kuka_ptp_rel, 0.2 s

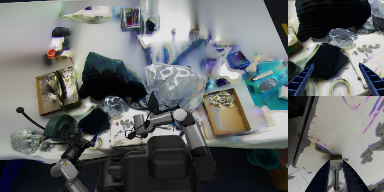R joints -84 -12 90 -85 108 -72 68, 258 70 36, 0 0 -100, 88 48 0, 27. L joints 31 24 57 -123 -87 -77 -36, 245 427 215, 77 -29 -57, -36 -93 -1, 102. Camera 57 50 1328, 36 -1 -93, -5 -100 -1

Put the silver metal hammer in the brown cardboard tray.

R: PTP_REL {A1 -0.47, A2 -0.47, A3 -0.62, A4 -0.93, A5 -0.35, A6 -0.72, A7 0.27}
R: GRIP(0.0)
